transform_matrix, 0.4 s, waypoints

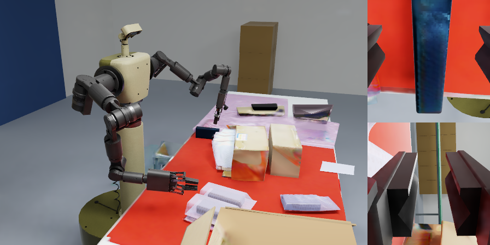R 542 -433 141, 95 28 -9, 10 -2 99, 18. L 410 406 125, -18 -2 -98, 9 -100 0, 58. Camera 949 -1675 896, -32 88 -34, 94 34 0
right matrix: -0.278 0.103 0.955 0.542 0.959 -0.023 0.282 -0.433 0.051 0.994 -0.093 0.141; gripper: 0.018
left matrix: 0.981 0.088 -0.175 0.410 0.086 -0.996 -0.017 0.406 -0.176 0.001 -0.984 0.125; gripper: 0.058

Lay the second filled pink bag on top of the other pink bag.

right matrix: -0.163 0.154 0.975 0.514 0.986 -0.021 0.168 -0.361 0.046 0.988 -0.148 0.116; gripper: 0.023
left gripper: 0.060
